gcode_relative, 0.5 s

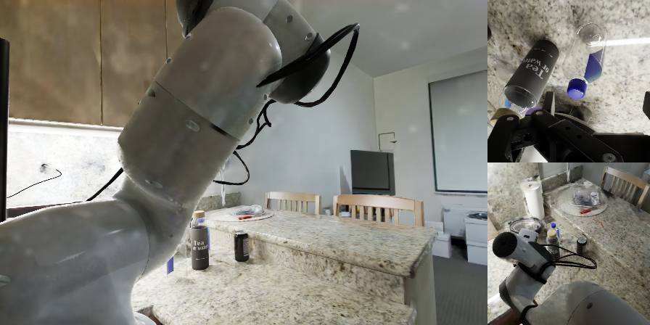R 304 425 406, 32 36 -87, -94 25 -24, 88. Camera -89 -318 567, 71 70 3, 70 -71 -4

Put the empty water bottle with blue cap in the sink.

G91 G1 X18.1 Y3.2 Z-3.6 A5.7 B5.0 C-1.6 S88.0
